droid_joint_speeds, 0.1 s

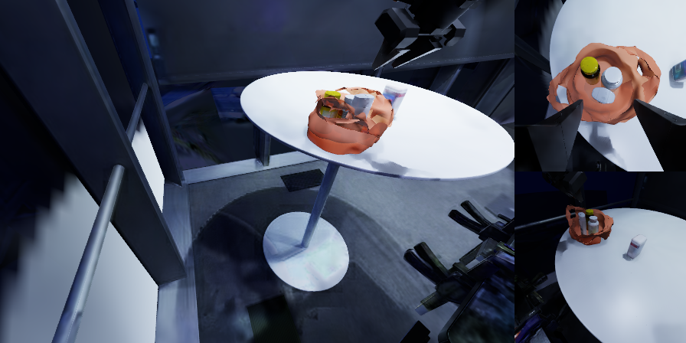R joints 9 108 107 -59 7 12, 463 48 195, 52 -5 -86, -10 -100 0, 61. Camera 213 535 279, 64 -44 -63, -54 -84 4

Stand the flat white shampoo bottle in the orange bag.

[0.01, 0.05, 0.03, -0.01, 0.00, 0.01, 0.29]
